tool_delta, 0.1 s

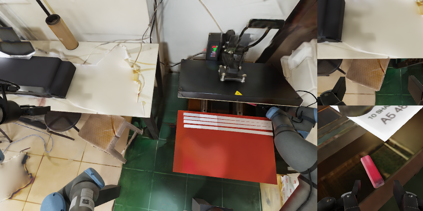R 635 1144 450, -52 68 51, 75 8 66, 48. L -521 608 251, 7 89 45, 99 -3 -10, 87. Camera 1183, -7 92 38, 100 7 0

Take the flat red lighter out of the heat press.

R500500521503497491501
